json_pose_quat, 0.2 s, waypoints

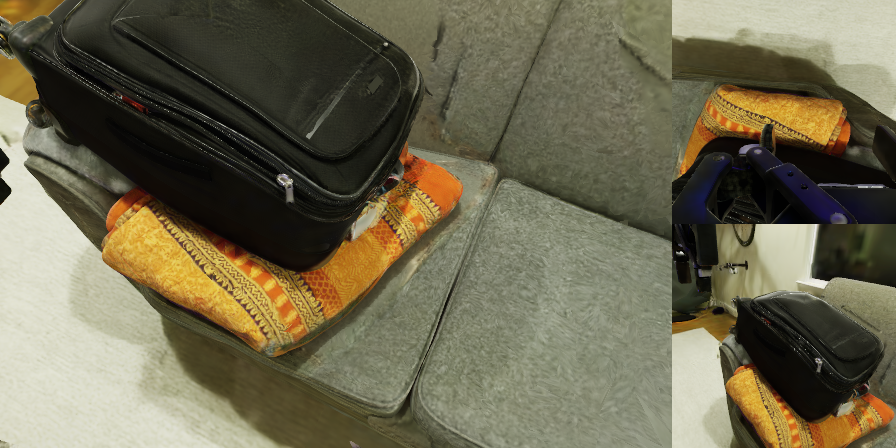R 385 32 525, -1 3 -100, -11 99 3, 75. Camera 319 -344 840, 46 25 -85, 47 -88 0
{"arm": {"position": [0.385, 0.032, 0.525], "rotation": [0.004, 0.057, -0.998, -0.015], "gripper": 0.075}}

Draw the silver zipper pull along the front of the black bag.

{"arm": {"position": [0.423, -0.003, 0.505], "rotation": [-0.027, 0.088, -0.996, -0.011], "gripper": 0.074}}
